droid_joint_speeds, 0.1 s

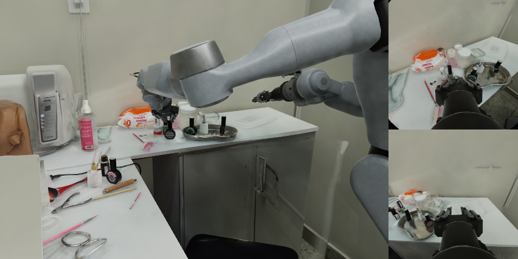R joints -47 71 -19 117 48 -25 78, 526 -115 130, 89 -26 -37, -28 -96 0, 34. L joints 0 -41 42 -69 -53 24 30, 687 186 65, 51 -57 -64, -74 -67 1, 17. Camera -255 902 438, 71 -63 -32, -66 -75 0

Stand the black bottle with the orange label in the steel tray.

[0.00, 0.00, 0.00, 0.00, 0.00, 0.00, 0.00, 0.61, -0.02, 0.16, -0.06, -0.34, -0.09, 0.18, -0.12, 0.97]
